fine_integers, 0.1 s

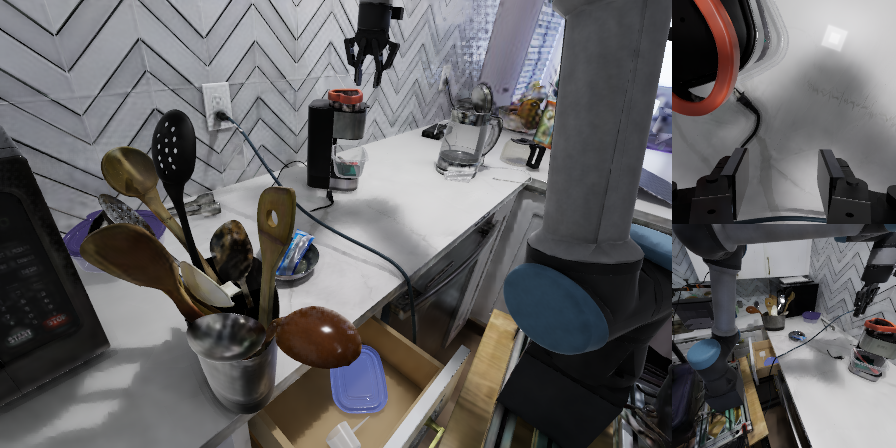R 623 -117 345, 0 1 -100, -95 -31 0, 38. Camera 76 576 463, 56 -63 -53, -72 -69 6
62272,-11676,34542,-25374,18382,182,3807

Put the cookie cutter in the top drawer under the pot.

65957,-15581,35853,-26886,16290,91,3806
